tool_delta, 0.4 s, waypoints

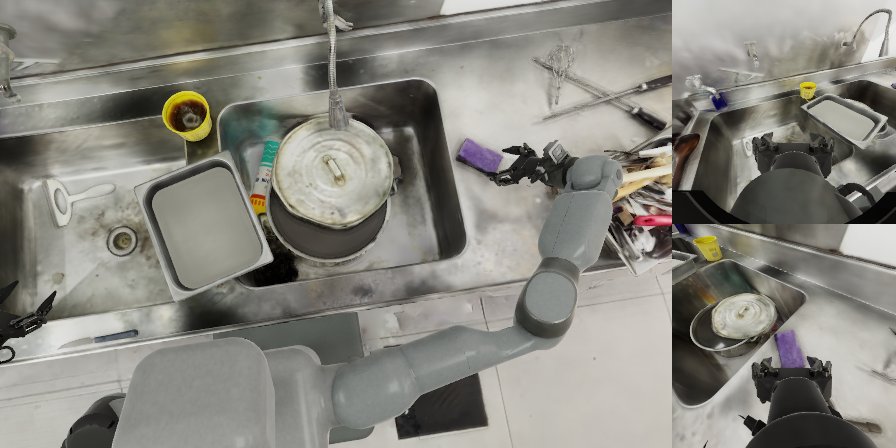R 419 1242 429, -42 82 38, 67 0 74, 85. L -658 1085 86, 20 58 79, 97 0 -25, 89. Camera 1292, 0 98 21, 100 0 0

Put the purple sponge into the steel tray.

R511500545506498492504
